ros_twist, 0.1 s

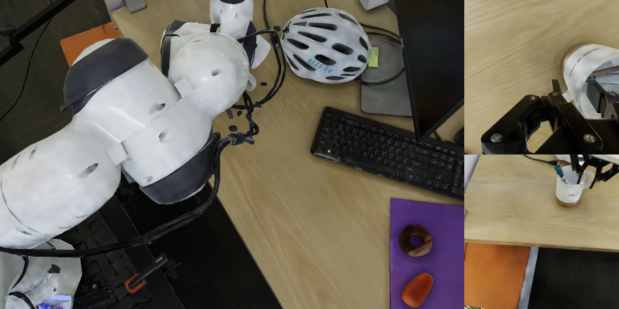R 594 195 106, 1 5 -100, 43 90 4, 37. Camera 235 -329 1167, 21 30 -93, 82 -57 0

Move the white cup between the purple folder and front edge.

twist: {linear: {x: 0.002, y: -0.001, z: -0.004}, angular: {x: 0.00, y: 0.00, z: 0.00}}
gripper: {position: 0.037}
